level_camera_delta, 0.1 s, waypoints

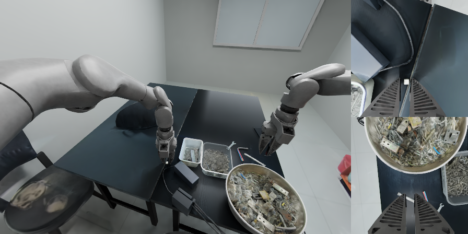R 424 532 447, 0 100 0, -94 -1 34, 21. L -45 653 482, 0 100 0, -100 0 4, 24. Base. Camera 669, 0 59 81, 100 0 0

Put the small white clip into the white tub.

R500499500500500500501 L500501499500500500490 B500500500
